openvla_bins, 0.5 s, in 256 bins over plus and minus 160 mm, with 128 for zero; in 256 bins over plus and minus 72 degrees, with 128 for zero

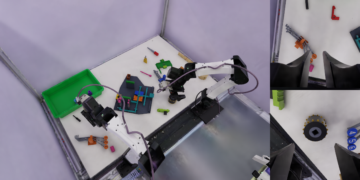R 276 28 1145, -25 58 78, -17 -82 55, 87. L -221 153 914, -50 6 87, 65 -63 42, 29. Camera 1055, 0 -55 -83

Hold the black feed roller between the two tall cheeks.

121 139 145 128 128 128 255 128 128 128 128 128 128 86
